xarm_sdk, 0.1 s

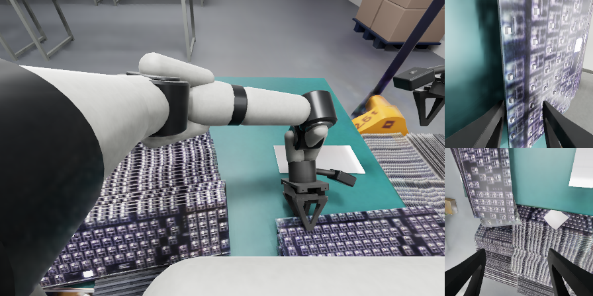R 395 -370 204, -34 -1 -94, 94 2 -34, 59. L 280 -125 27, -71 -7 -70, -70 -6 71, 35. Base. Camera 65 60 481, 70 -1 -72, 0 -100 1
right.set_servo_cartesian([395.0, -369.5, 204.2, -159.9, 0.1, 91.1])
right.set_gripper_position(556)
left.set_servo_cartesian([280.4, -124.5, 27.3, 134.5, -0.5, -84.6])
left.set_gripper_position(330)
base.move(0.0, 0.0, 0.0)

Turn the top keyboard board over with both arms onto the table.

right.set_servo_cartesian([395.0, -369.7, 204.2, -159.9, 0.1, 91.0])
right.set_gripper_position(568)
left.set_servo_cartesian([280.6, -124.6, 27.4, 134.6, -0.6, -84.6])
left.set_gripper_position(311)
base.move(-0.2, 0.0, 0.0)
